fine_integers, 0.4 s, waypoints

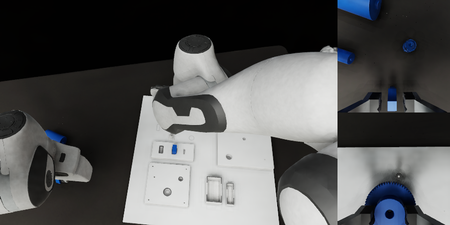R 579 -128 38, 0 0 -100, -27 -96 0, 32. L 460 246 23, 0 -1 -100, -27 -96 1, 24. Camera 143 7 765, 53 -9 -85, -18 -98 0
57871,-12785,3799,31114,-4232,64,3246,46020,24619,2321,31059,-4262,26,2421

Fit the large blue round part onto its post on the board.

57870,-12784,3220,31117,-4226,87,0,45959,24702,2513,31100,-4253,39,2418
